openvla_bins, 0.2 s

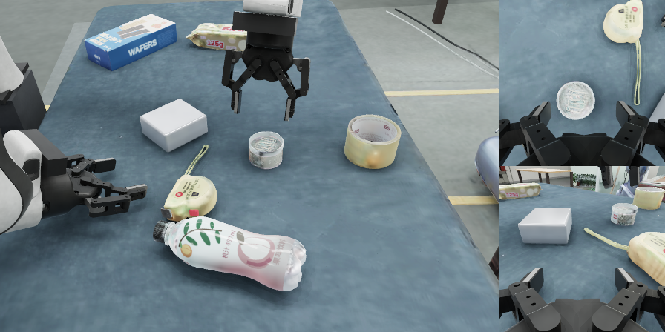R -202 18 726, 66 -14 74, 71 46 -54, 85. L 22 -92 747, -9 94 34, -98 -15 15, 78. Camera 506, 0 -76 -65

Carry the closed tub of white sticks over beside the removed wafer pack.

128 128 128 128 128 128 255 128 128 128 128 129 128 235
